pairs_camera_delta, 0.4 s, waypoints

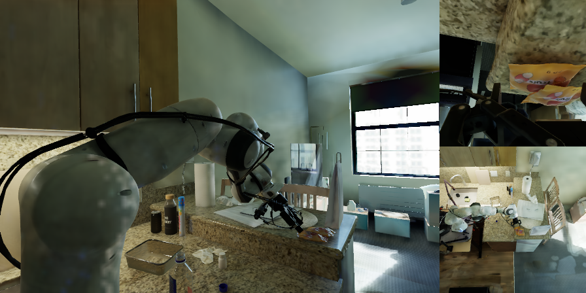R 339 338 881, 65 71 -28, 36 3 93, 88. Camera 490, -2 -100 1

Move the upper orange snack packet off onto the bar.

position x=+5 y=+25 z=+2 rotation rx=+1.7 ry=-0.8 rz=+0.4
